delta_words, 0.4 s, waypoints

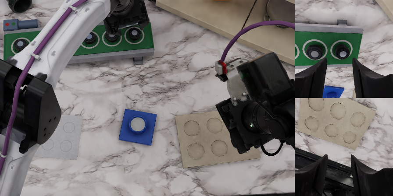R 203 736 200, -16 95 28, 87 0 49, 44. L -32 759 463, 7 92 39, 97 -16 20, 43. Camera 853, 1 94 35, 100 -1 0

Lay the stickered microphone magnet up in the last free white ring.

R open 1 L left 10 up 39 near 26 tipaway 1 cw 1 tipright 1 open 1
